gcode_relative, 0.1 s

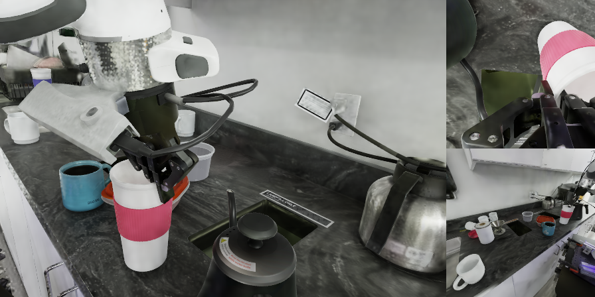R 285 -244 150, 29 5 -96, 9 99 8, 9. Camera 12 -492 351, 82 46 -34, 51 -86 6

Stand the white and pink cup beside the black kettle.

G91 G1 X0.0 Y0.2 Z-2.3 A-0.3 B-0.2 C0.1 S0.0
